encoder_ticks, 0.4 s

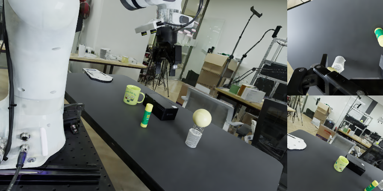R joints -6 -25 18 -156 -9 136 24, 397 32 280, 11 -23 -97, 13 97 -21, 85. Camera -37 -428 398, 59 74 -32, 81 -53 26
1979,1764,2248,276,1944,3597,2316,85

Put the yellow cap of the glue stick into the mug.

2015,1932,2227,330,1992,3686,2185,85
